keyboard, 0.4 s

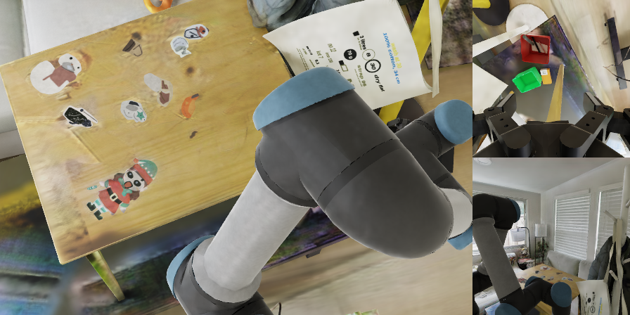R 308 1227 551, -24 96 16, -15 13 -98, 85. Camera 1744, 0 91 42, 100 0 0

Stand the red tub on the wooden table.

> d10 f99 s4 k1 e5 j1
